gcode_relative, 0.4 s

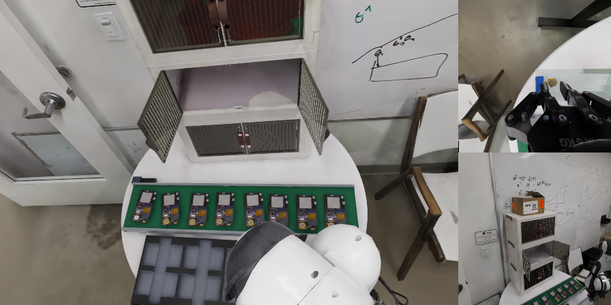R 410 -303 65, 0 0 -100, -7 100 0, 31. Camera 166 -185 1166, 50 20 -84, 14 -98 -15

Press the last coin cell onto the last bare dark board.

G91 G1 X0.3 Y0.0 Z-3.1 A0.0 B0.0 C0.0 S30.2
